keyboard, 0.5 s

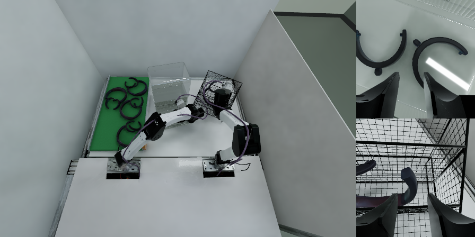R 347 782 584, 49 35 80, 87 -14 -48, 37. L 34 899 496, -47 64 61, 81 5 58, 30. Camera 964, 3 88 47, 100 -4 0

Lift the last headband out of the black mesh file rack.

R> d12 f21 w11 k1 e1 L> a17 f50 w3 k1 x1
